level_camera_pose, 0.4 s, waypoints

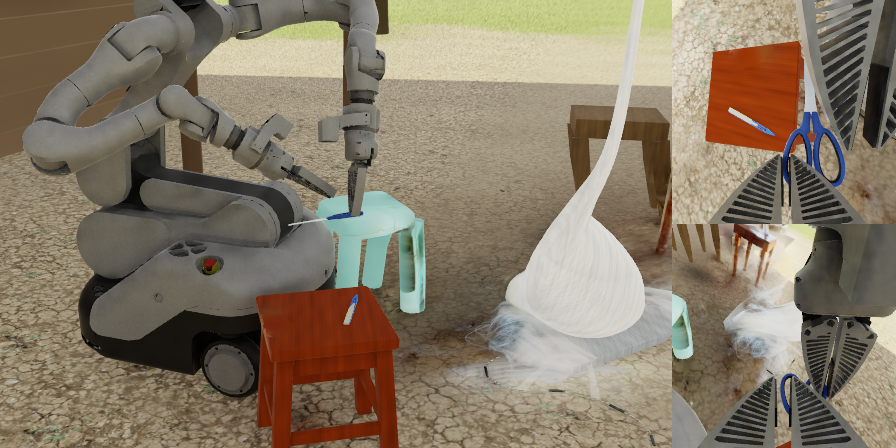R -18 533 1680, 83 55 14, 37 -34 -87, 15. L 42 560 1626, -6 93 -37, -26 35 90, 7. Camera 1060, 0 34 94, 100 0 0
R496633670583555514537466413015 L511640656494593463474535590007

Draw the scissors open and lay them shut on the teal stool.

L511640658493593464478534591000
